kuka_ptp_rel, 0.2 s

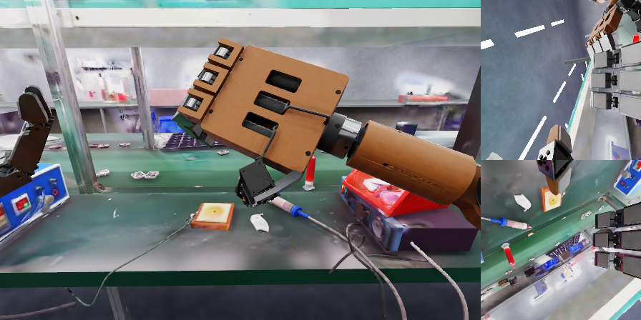R joints 53 74 -12 -118 -4 41 89, 434 2 229, 67 -17 -72, -74 -14 -65, 75, tips -132 -44 138, -178 -129 131, -154 -159 130, -129 -184 117. L joints -103 8 -153 114 -143 -87 -5, 390 354 362, 35 -27 90, -15 -96 -23, 69, tips -133 53 134, -161 132 129, -136 160 129, -111 184 117. Torso joints 205. Base. Camera 72 0 364, 94 0 -35, 0 -100 0

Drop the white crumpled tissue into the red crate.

R: GRIP(74.5)
L: GRIP(67.7)
SET_base({forward 9.1, left -4.5, turn_left -0.03})
